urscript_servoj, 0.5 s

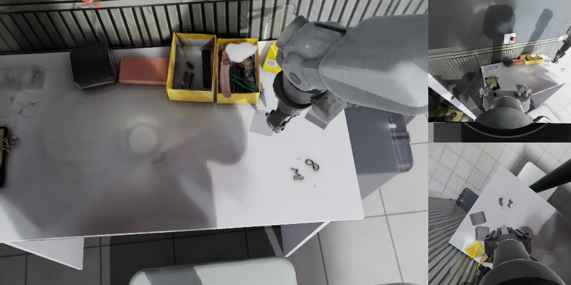R joints 73 76 -135 101 -45 37 4, 471 -166 60, 8 2 -100, -63 78 -3, 25. L joints 133 -48 -112 -122 -52 35 49, 297 449 200, 75 -32 -58, -38 -93 2, 89. Camera 112 4 915, 36 -3 -93, -9 -100 0
servoj([1.2791, 1.3184, -2.3501, 1.7648, -0.7880, 0.6392, 0.0784]) # right
rq_move(184) # right
servoj([2.3296, -0.8382, -1.9553, -2.1378, -0.9113, 0.6186, 0.8559]) # left
rq_move(0) # left

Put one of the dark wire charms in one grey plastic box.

servoj([1.2882, 1.3069, -2.3995, 1.8076, -0.8123, 0.6137, 0.0964]) # right
rq_move(183) # right
